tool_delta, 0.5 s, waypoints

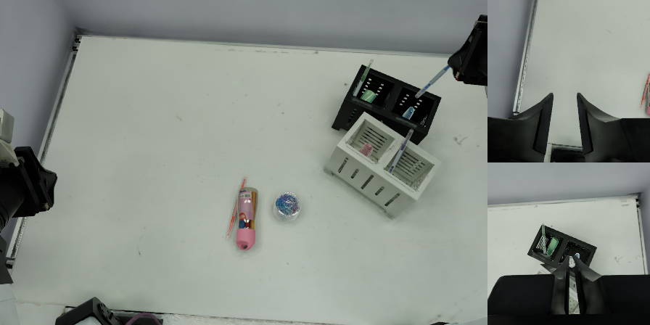R 382 536 443, -1 52 86, 100 9 -4, 7. L -325 577 231, -3 56 83, 100 -5 7, 33. Camera 845, 1 91 41, 100 -1 0

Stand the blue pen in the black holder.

R496506493498502503493 L498494500502500504499
